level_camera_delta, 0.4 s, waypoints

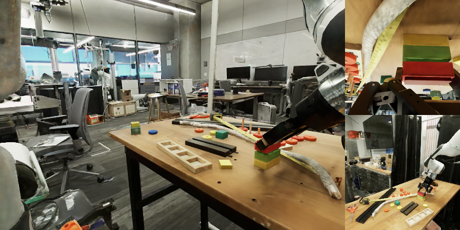R 234 171 450, -40 71 58, -82 0 -57, 64. Camera 227, -1 20 98, 100 3 0

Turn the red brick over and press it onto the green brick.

R499528500500500500459
